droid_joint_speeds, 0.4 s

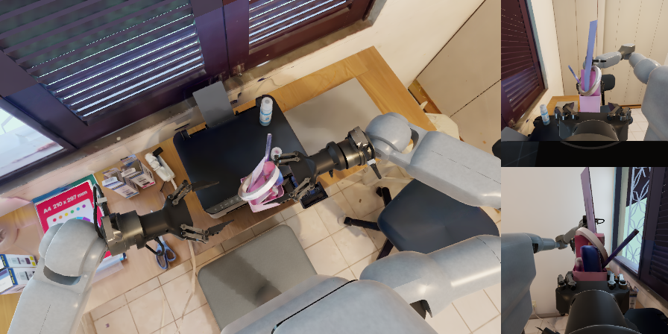R joints -32 -16 -3 124 93 5 -58, 312 -91 459, 9 99 -14, 100 -9 0, 67. L joints -18 -26 27 -118 -78 35 50, 320 -4 487, -8 -95 -31, -100 9 0, 89. Camera 180 6 1140, 27 -14 -95, -47 -88 0

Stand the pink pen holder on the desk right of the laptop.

[0.06, -0.01, -0.09, -0.04, 0.00, 0.02, 0.04, 0.71, -0.01, 0.00, 0.00, 0.00, 0.00, 0.00, 0.00, 0.00]
